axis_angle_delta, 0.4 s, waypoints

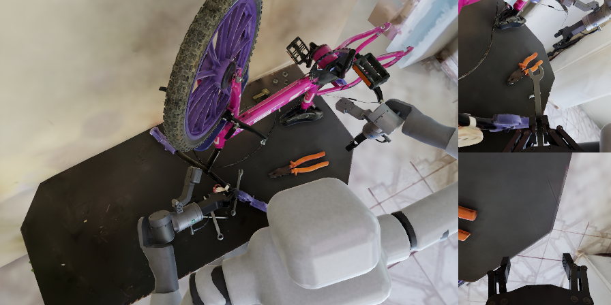R 317 -360 82, 11 -4 -99, 46 -88 9, 72. L 240 112 178, 23 -88 -41, -53 -47 70, 8. Camera 36 151 1221, 31 -5 -95, -28 -96 -3

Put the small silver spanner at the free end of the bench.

right position: 0.0 0.1 0.0; rotation: 0.36 -0.82 -0.43 0.5; gripper: 7.2
left position: 1.3 8.0 -6.0; rotation: 0.65 0.15 0.74 17.1; gripper: 0.0
